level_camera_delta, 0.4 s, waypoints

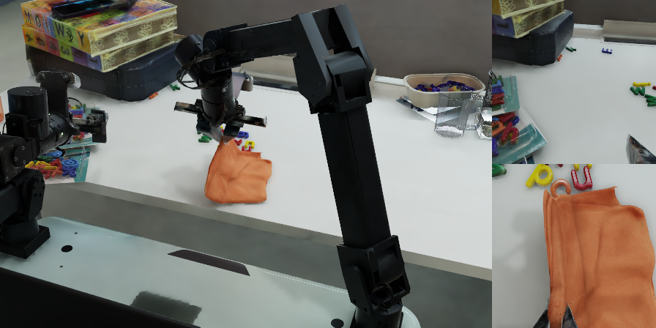R -40 577 1051, 6 88 46, 96 7 -26, 9. L -309 543 1075, 26 19 95, 96 -3 -26, 88. Camera 673, 0 52 86, 100 -1 0

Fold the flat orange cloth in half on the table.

R523494497505496509491 L500500500
